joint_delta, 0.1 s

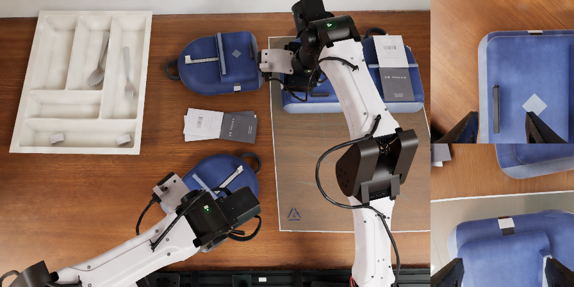R joints 16 140 138 -74 -3 -75, 506 -96 119, 19 12 -97, 98 0 19, 63. L joints -56 75 53 -72 -23 -101, 160 134 126, 26 28 -92, 71 -71 -2, 36. Camera 59 55 896, 32 3 -95, 5 -100 -2

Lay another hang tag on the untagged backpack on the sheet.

R543460477492489563507 L488492447537475471501
